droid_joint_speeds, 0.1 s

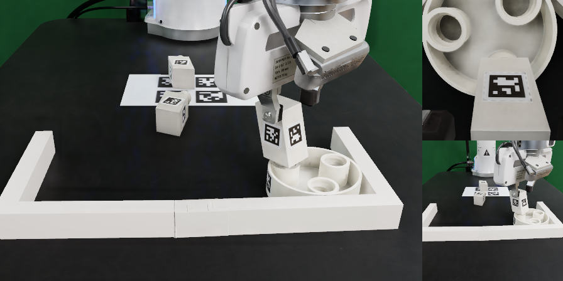R joints -5 30 11 -117 -10 148 -162, 587 63 101, -1 0 -100, 63 -78 -1, 47. Camera 1060 -76 312, -88 10 -47, 11 99 2

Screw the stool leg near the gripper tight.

[-0.64, 0.20, 0.62, 0.05, -0.72, 0.01, 0.49, 0.40]
